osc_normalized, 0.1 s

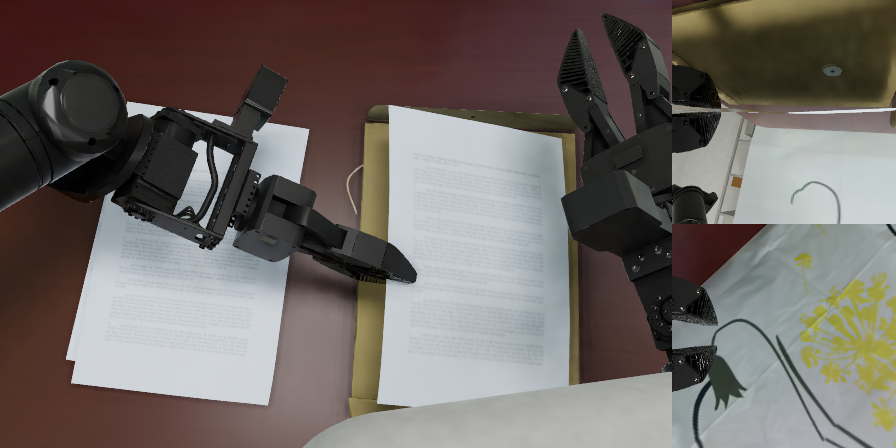R 488 -113 257, 94 27 -19, 33 -68 65, 20. L 297 16 106, -20 -91 -36, 3 -37 93, 2. Camera 145 63 875, 24 3 -97, 12 -99 0

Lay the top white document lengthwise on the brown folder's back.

[0.000, 0.002, 0.001, 0.000, 0.000, 0.000, 0.56, 0.000, 0.000, 0.000, 0.000, 0.000, 0.000, 1.00]
